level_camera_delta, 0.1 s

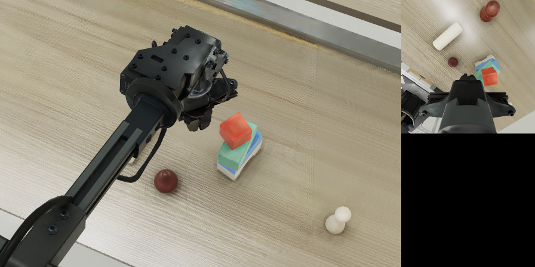R -6 671 294, 1 100 1, 93 -1 37, 0. Camera 827, 0 93 38, 100 0 0

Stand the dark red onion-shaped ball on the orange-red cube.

R498500497500502500540
